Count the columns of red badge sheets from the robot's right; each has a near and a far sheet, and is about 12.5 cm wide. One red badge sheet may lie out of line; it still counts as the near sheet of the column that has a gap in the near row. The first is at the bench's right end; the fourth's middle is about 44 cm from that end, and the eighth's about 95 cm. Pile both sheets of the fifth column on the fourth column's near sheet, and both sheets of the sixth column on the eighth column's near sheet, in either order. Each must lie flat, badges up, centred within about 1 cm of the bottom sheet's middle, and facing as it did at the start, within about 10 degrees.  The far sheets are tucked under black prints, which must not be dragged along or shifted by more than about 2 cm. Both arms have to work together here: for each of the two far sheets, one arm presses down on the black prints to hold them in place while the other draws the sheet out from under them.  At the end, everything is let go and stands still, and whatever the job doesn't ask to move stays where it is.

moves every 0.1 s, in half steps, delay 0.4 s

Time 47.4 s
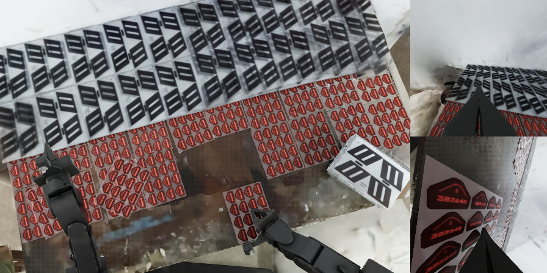C574 R539841287451563560460422548000e626782226 L400778324459517589591500542000e424814218

R497500501500500500500
R496490528504500500500
R492482536507500499500
R496460520514500503515
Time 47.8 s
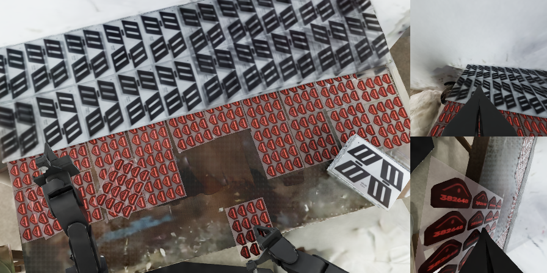C574 R540841275450563559459423548000e630780220 L400778324459517589591500542000e424814218

R497440496517496507515
R499434465519494511533
R517440452523494508522
R513480455507496504513
